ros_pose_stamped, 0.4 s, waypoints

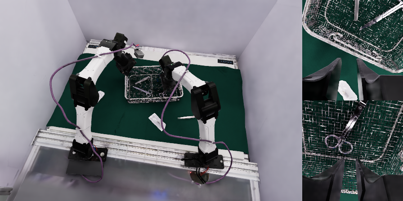R 394 -106 63, 28 8 -96, 27 -96 0, 18. L 455 143 143, 23 -32 -92, -82 -57 -1, 25. Camera -159 -41 932, 48 3 -88, 6 -100 0
right_pose: {position: {x: 0.3938, y: -0.1055, z: 0.0632}, orientation: {x: -0.980, y: -0.136, z: -0.143, w: 0.019}}
right_gripper: {position: 0.0176}
left_pose: {position: {x: 0.4549, y: 0.1431, z: 0.1431}, orientation: {x: 0.868, y: -0.455, z: 0.179, w: 0.091}}
left_gripper: {position: 0.0250}

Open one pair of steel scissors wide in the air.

right_pose: {position: {x: 0.3960, y: -0.1064, z: 0.0203}, orientation: {x: -0.979, y: -0.144, z: -0.143, w: 0.020}}
right_gripper: {position: 0.0170}
left_pose: {position: {x: 0.4536, y: 0.1428, z: 0.1383}, orientation: {x: 0.869, y: -0.455, z: 0.172, w: 0.093}}
left_gripper: {position: 0.0262}
